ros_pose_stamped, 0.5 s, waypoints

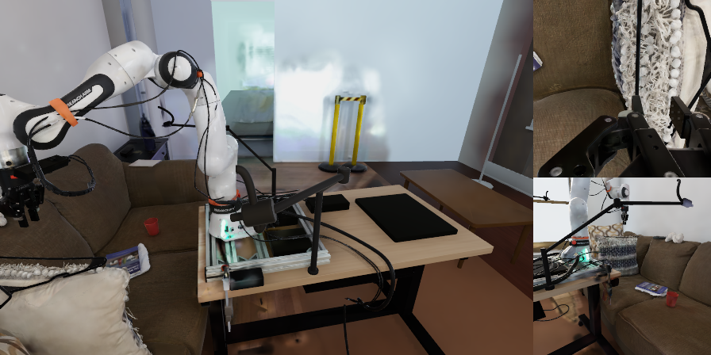R 559 218 550, 1 6 -100, 27 96 6, 32. Camera 19 1034 989, -17 -90 -40, -98 19 0
pose: {position: {x: 0.5585, y: 0.2182, z: 0.5503}, orientation: {x: 0.136, y: 0.990, z: 0.029, w: 0.002}}
gripper: {position: 0.0319}

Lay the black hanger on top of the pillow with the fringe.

pose: {position: {x: 0.5508, y: 0.2176, z: 0.5500}, orientation: {x: 0.125, y: 0.992, z: 0.031, w: -0.012}}
gripper: {position: 0.0323}
